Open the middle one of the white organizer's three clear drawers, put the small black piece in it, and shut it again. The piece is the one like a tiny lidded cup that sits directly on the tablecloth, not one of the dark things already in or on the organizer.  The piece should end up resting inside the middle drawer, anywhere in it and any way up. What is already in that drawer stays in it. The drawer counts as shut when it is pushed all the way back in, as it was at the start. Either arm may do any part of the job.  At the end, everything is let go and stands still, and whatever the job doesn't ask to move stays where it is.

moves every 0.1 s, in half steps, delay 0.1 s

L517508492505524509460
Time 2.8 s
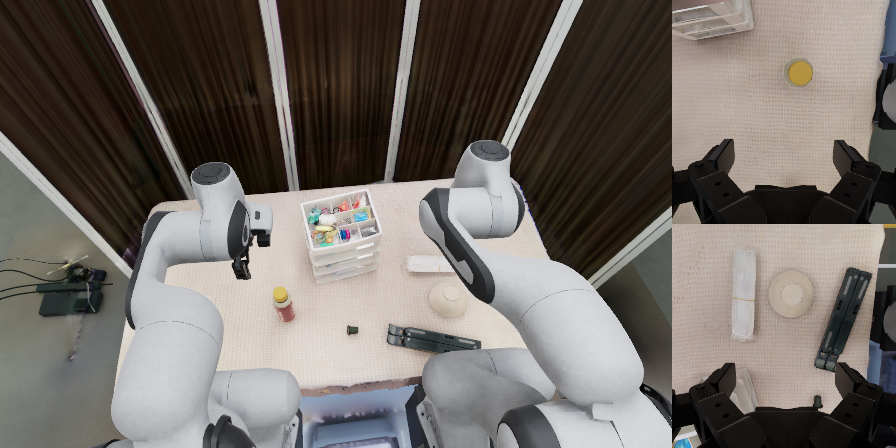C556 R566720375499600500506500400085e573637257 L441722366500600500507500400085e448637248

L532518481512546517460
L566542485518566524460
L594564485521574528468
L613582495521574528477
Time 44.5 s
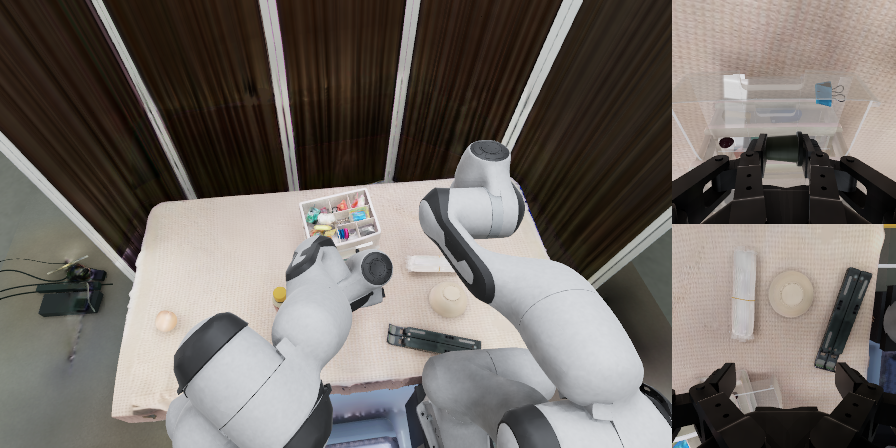C556 R566720375499600500506500400085e573637257 L505760378485589543404496474028e472634273

L518504518499500492490
L519502514499502492490
L519502512499502492490
L517500512497502492490
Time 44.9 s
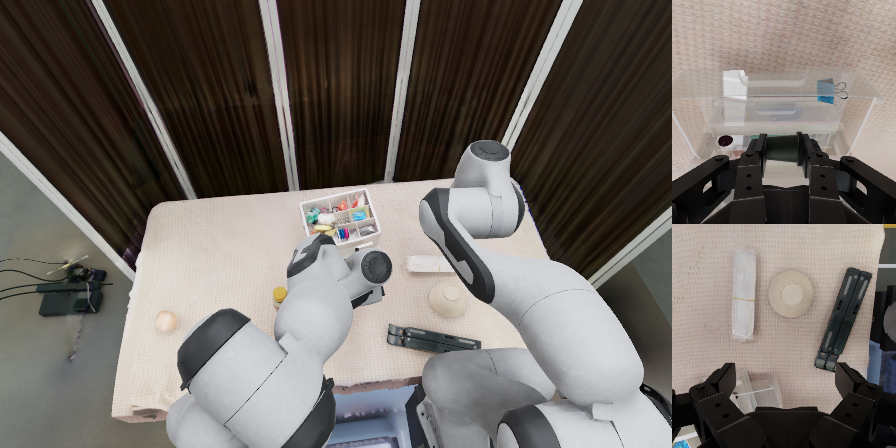C556 R566720375499600500506500400085e573637257 L505760379485589543404496474028e473634275

L517500512497500492490
L515502510497500492490
L511502507499500494490
L506502503
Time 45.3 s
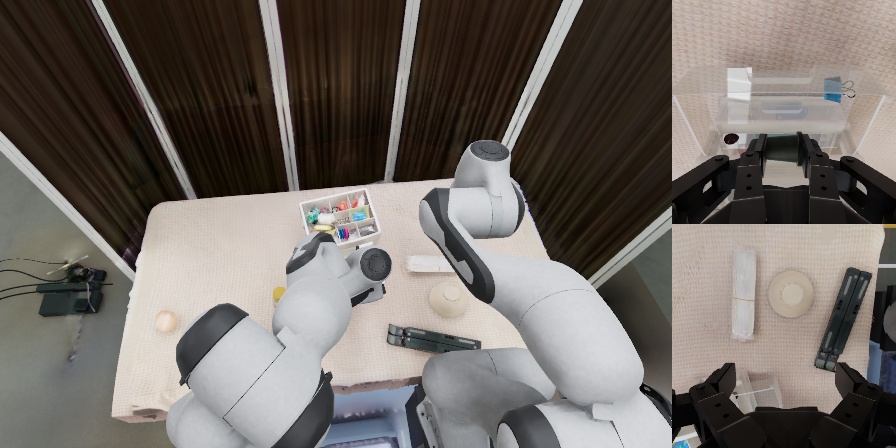C556 R566720375499600500506500400085e573637257 L506760381487590543403499474028e472633276

hold
hold
hold
hold
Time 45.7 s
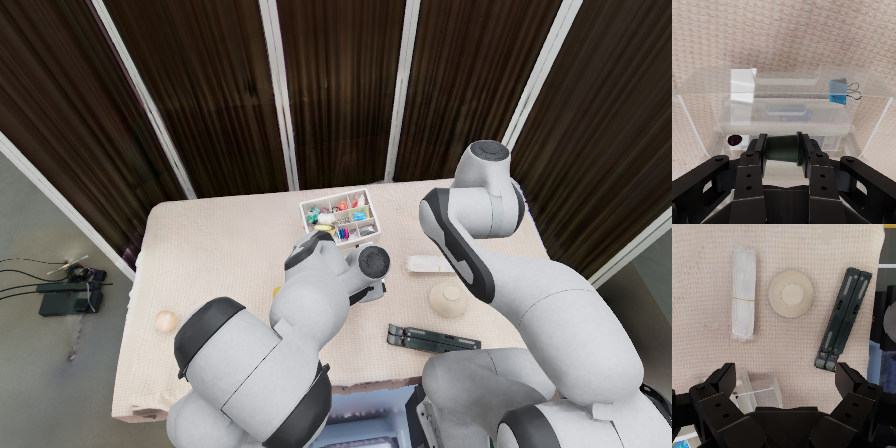C556 R566720375499600500506500400085e573637257 L507761381489590542403500474028e472633279

L492524515
L489550533
L484568541
L486574541e558526582
L489566533
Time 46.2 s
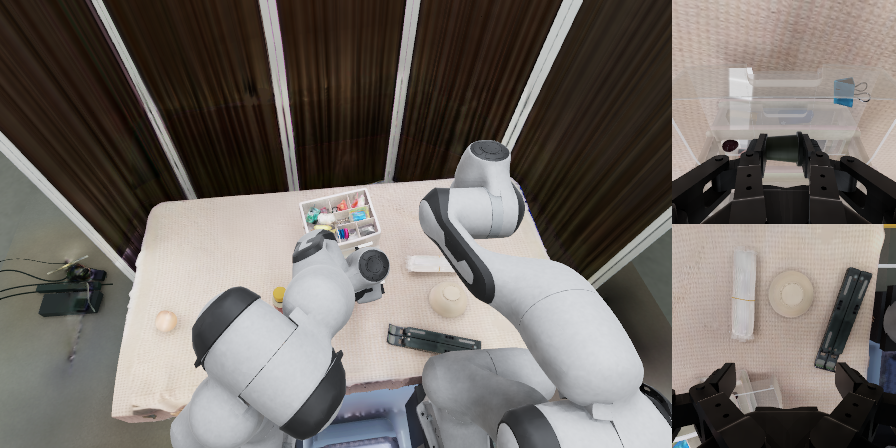C556 R566720375499600500506500400085e573637257 L506767384488589543403499475028e476635284

L494556523
L494534516
L495520510
L493510507501500506522
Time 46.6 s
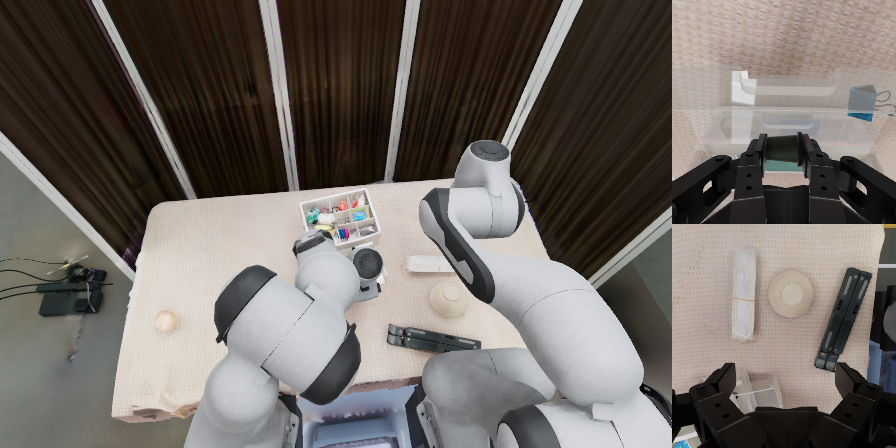C556 R566720375499600500506500400085e573637257 L506774387490591541403502474028e481637293

L493506507501500506522
L489506507502500504522
L487504507502500504514
L490504503502500504505
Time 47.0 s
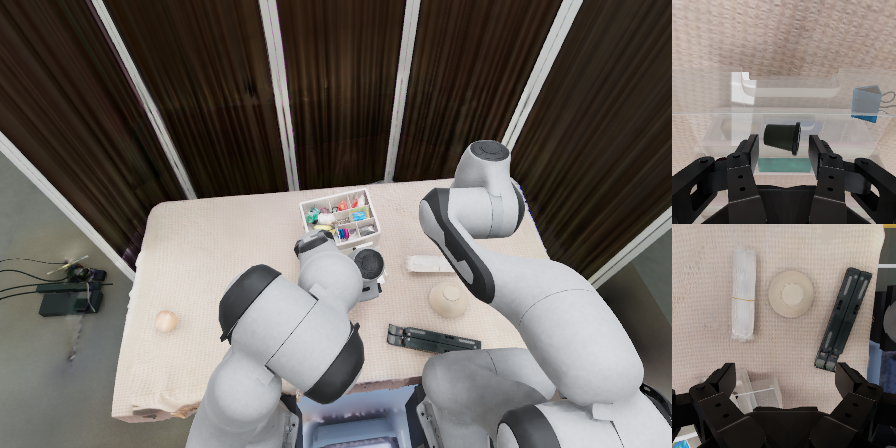C556 R566720375499600500506500400085e573637257 L506775387490590542403501474047e482638293

L496502502
hold
hold
hold
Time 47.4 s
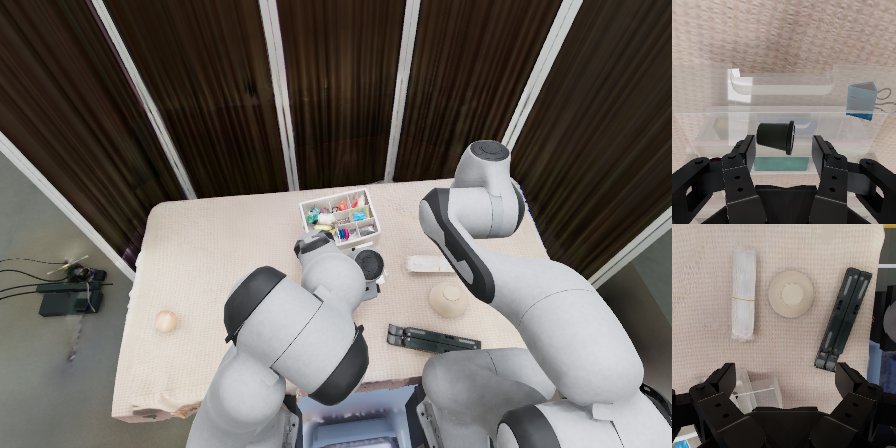C556 R566720375499600500506500400085e573637257 L505776388488590542403499474050e484638293

hold
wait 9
L501470492
L502440484
L508414459494498499500
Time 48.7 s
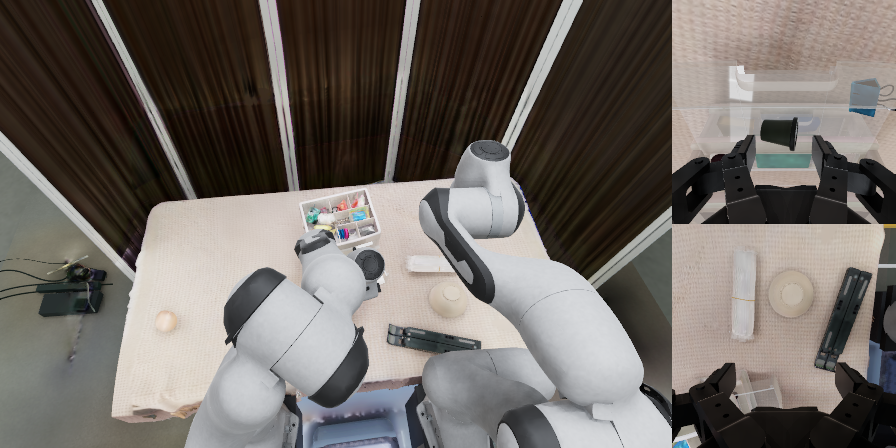C556 R566720375499600500506500400085e573637257 L506773389489589544403500475050e483638291

L511404431486500499500
L514434401480500498470e396466411
L516458381478502498470e413478405
L518474367478504500474e428490398
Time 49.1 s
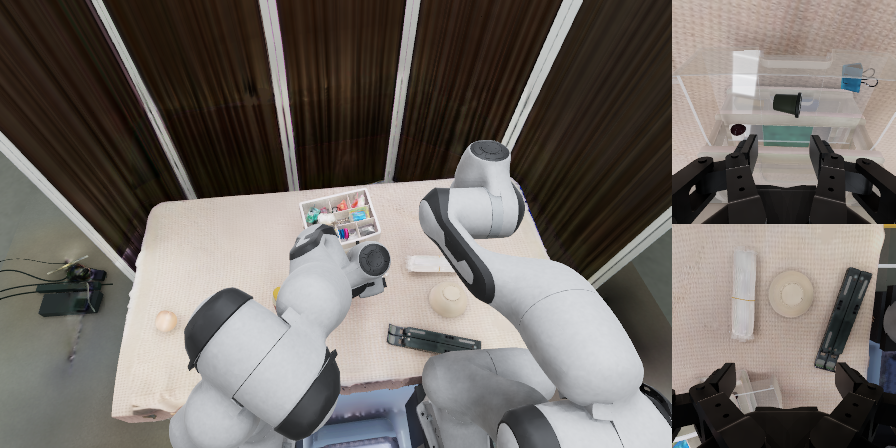C556 R566720375499600500506500400085e573637257 L508760385490589544404502473041e473633281

L511486389482504502483e448496416
L506502398489504505492
L499514411497504506500
L488518436497502508500
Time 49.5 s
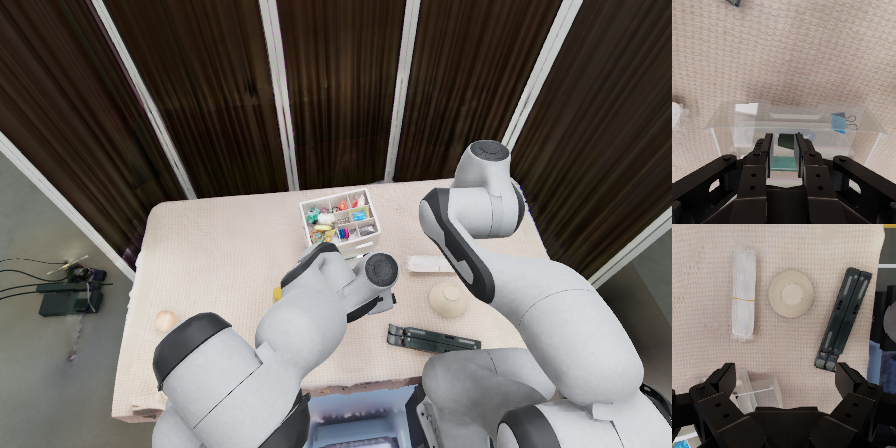C556 R566720375499600500506500400085e573637257 L514759368493593537403503474020e465632271

L482538458499500506500
L482554476499498506500
L485574488
L488586495
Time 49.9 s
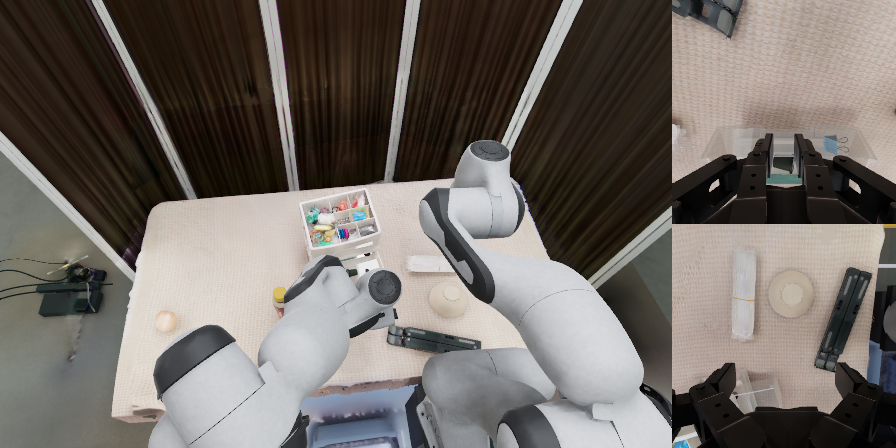C556 R566720375499600500506500400085e573637257 L513763362491592537403500475020e466633268

L492570503
L493548509
L494522521
L495506532
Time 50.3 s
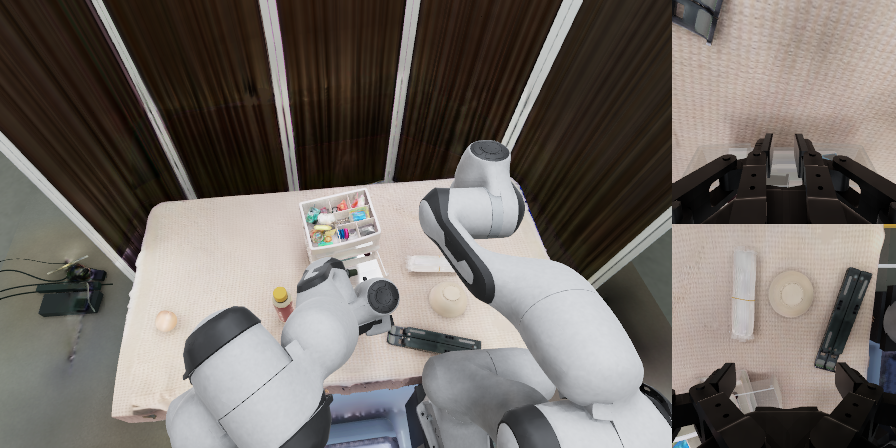C556 R566720375499600500506500400085e573637257 L511772362489592537403499474020e473634274

L495500546
L492500556502502500500
L489502567508502503500
L486504577514504503500
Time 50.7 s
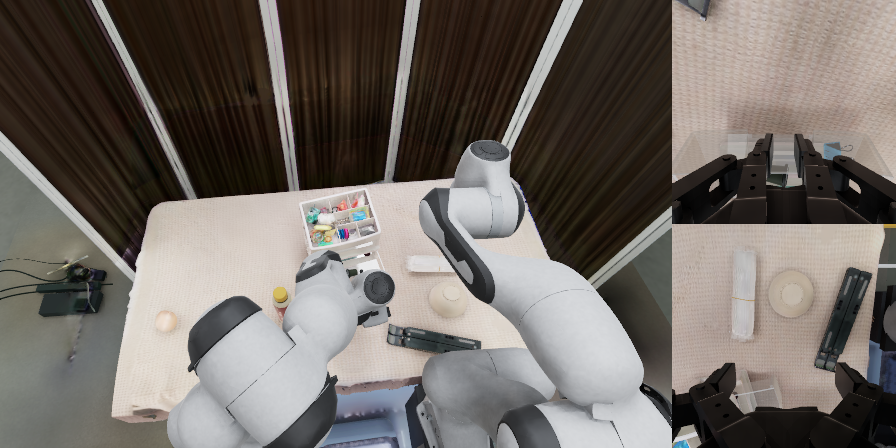C556 R566720375499600500506500400085e573637257 L510772368489592538404500473020e475634278

L484502583518502506500
L480500582521502506500
L481500568519502508500
L482500558517502510500
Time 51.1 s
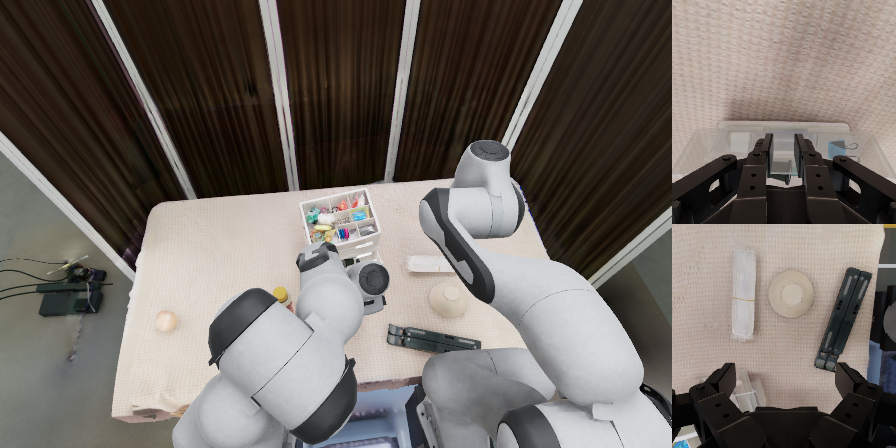C556 R566720375499600500506500400085e573637257 L508772379489589544404501474020e481637282

L485500551513502509500
L487500547511502507500
L488502541510502505500
L491502533508502505500
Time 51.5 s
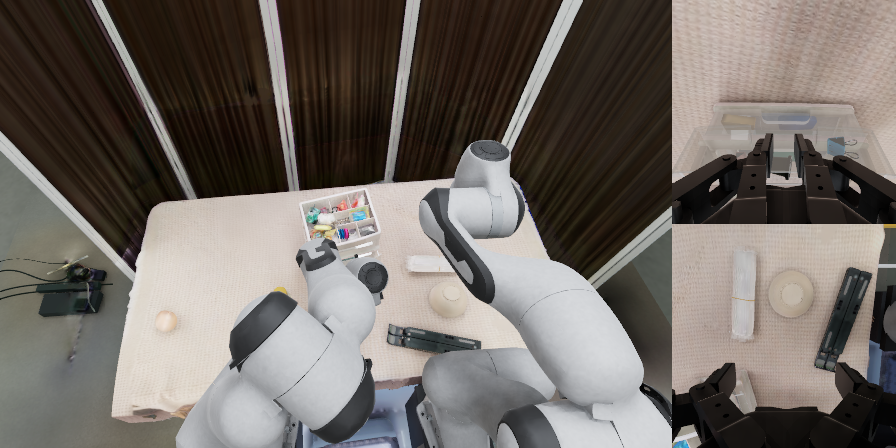C556 R566720375499600500506500400085e573637257 L506772385488587548403501474020e487640282

L491502529506500505500
L493502527504500504500
L493502527
L493502525
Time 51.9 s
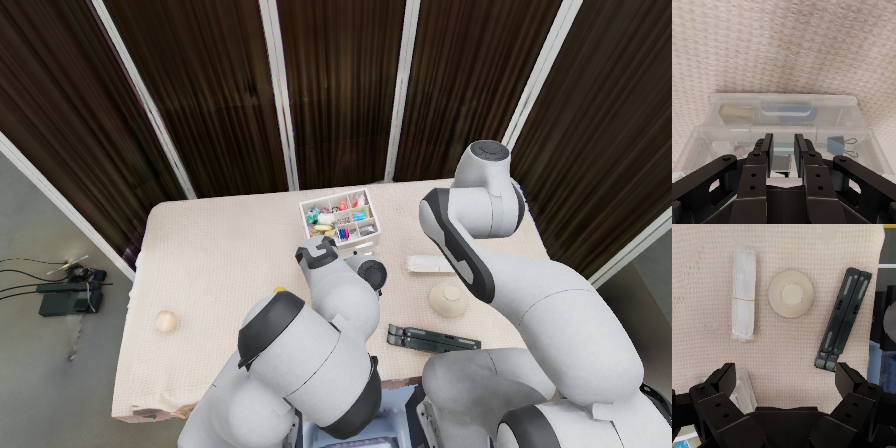C556 R566720375499600500506500400085e573637257 L505772388487586550404501474020e489641284

L493502525
L494504519
L494504516
L497504512
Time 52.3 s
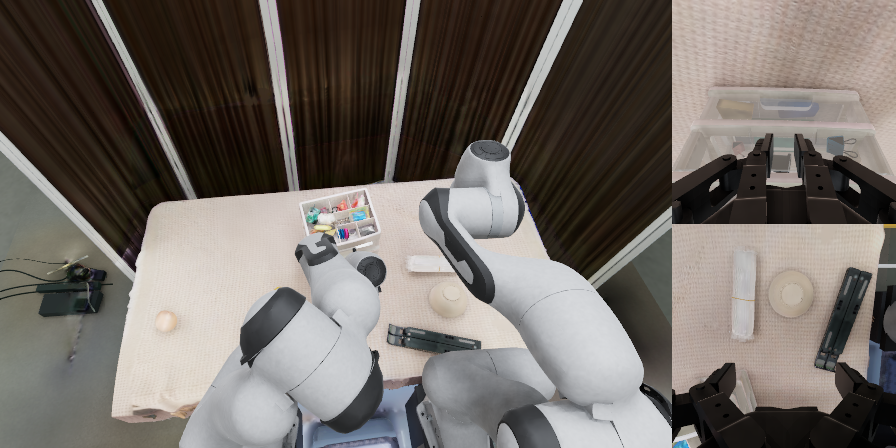C556 R566720375499600500506500400085e573637257 L505772390486585550404501473020e489641285

L497504510502504504500
L497502510502504504500
L497502510
L495500508
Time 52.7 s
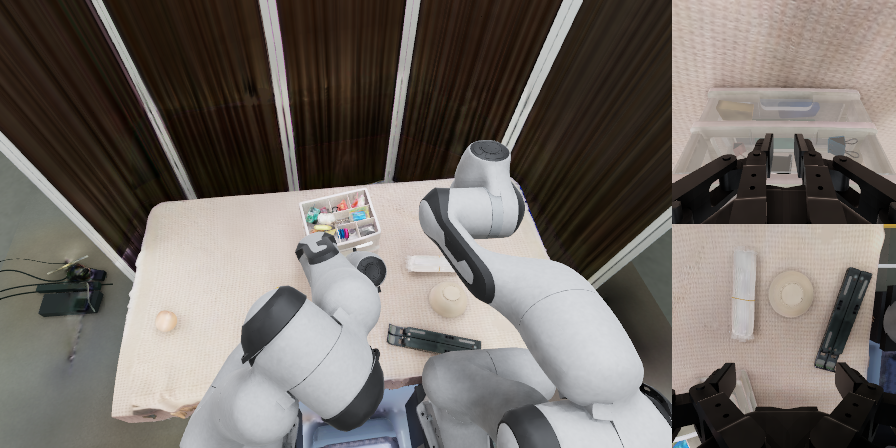C556 R566720375499600500506500400085e573637257 L505772390486585550403500474020e490641286

L495500508
L495498508
L495498506
L497498506
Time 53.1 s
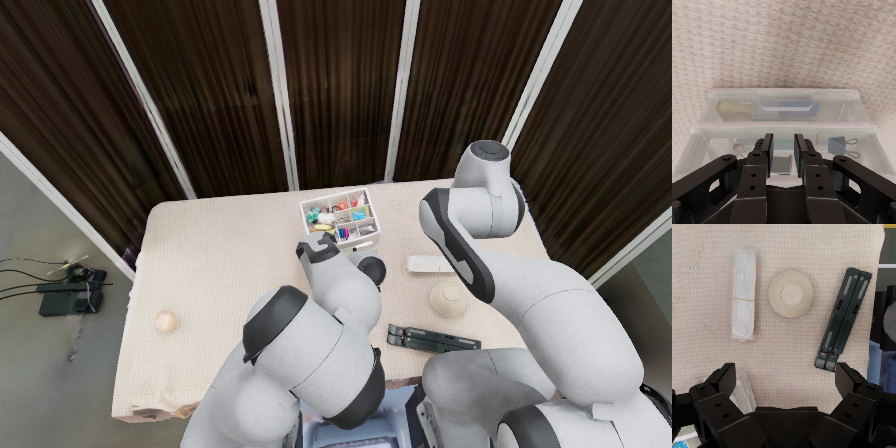C556 R566720375499600500506500400085e573637257 L504772391486585551403499475020e490642286

hold
hold
hold
hold
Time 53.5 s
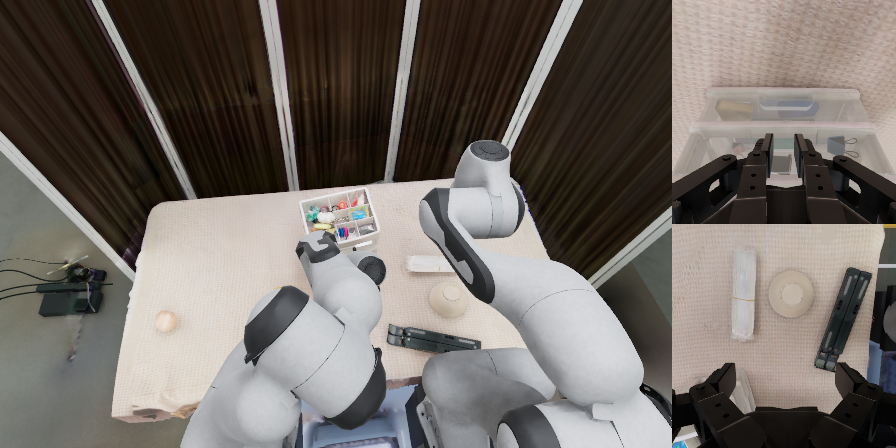C556 R566720375499600500506500400085e573637257 L504772391486585551403499474020e491642285

hold
L504500482
L510500465
L514498443500500500540
L518498423500500500540
L512500419498500502540
L506502422496498502538
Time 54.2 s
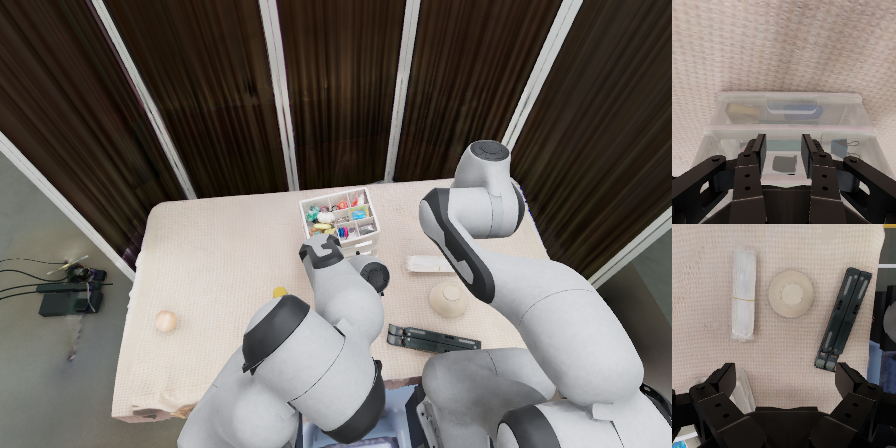C556 R566720375499600500506500400085e573637257 L507771387487584553403501475036e490642281

L496504441496496502530
L488506459496496502521
L485508470494496501513
L483510474494494503505
